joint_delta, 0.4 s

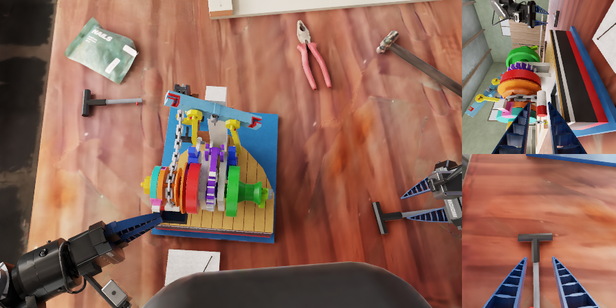R joints -37 -95 61 -82 41 -65 -25, 281 -373 55, -3 56 -83, 100 5 0, 36. L joints 14 40 -8 -102 -46 -59 105, 283 122 100, 37 -93 -4, -8 1 -100, 24. Camera 134 -7 775, 37 -3 -93, -7 -100 0

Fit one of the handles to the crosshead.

R501488508485523517506501 L500500500500500500500499
